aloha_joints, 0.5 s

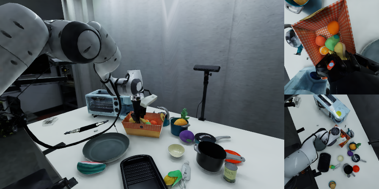R joints 2 46 13 -88 -17 138 -74, 710 155 82, 9 0 -100, -99 -11 -9, 37. Camera 110 -418 499, 71 65 -27, 66 -75 -5
[0.029, 0.805, 0.230, -1.541, -0.291, 2.417, -1.284, 0.42]

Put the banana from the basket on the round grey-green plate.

[-0.013, 0.666, 0.264, -1.580, -0.251, 2.323, -1.319, 0.00]
